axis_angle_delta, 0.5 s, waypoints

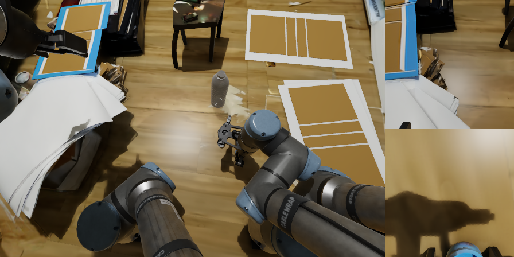R 256 -152 10, 0 -1 -100, 96 -29 0, 50. L 368 304 419, 47 1 -88, 1 -100 0, 88. Camera 80 -5 757, 34 5 -94, 5 -100 -3

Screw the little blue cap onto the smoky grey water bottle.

right position: 0.1 0.1 0.6; rotation: 0.66 -0.69 -0.31 0.2; gripper: 5.0
